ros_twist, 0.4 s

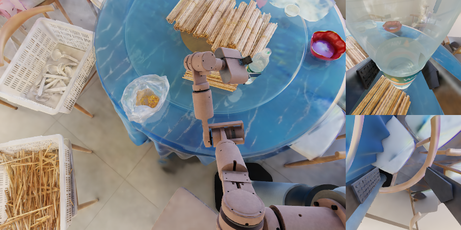R 430 -430 136, 3 -2 -100, -5 -100 2, 82. L 555 207 190, 23 -85 -47, -97 -26 1, 61. Camera 102 525 982, 28 3 -96, 3 -100 -2

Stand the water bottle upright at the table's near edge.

right_twist: {linear: {x: 0.000, y: 0.000, z: 0.000}, angular: {x: 0.00, y: 0.00, z: 0.00}}
right_gripper: {position: 0.082}
left_twist: {linear: {x: -0.199, y: 0.203, z: -0.019}, angular: {x: 0.00, y: 0.00, z: 0.00}}
left_gripper: {position: 0.050}
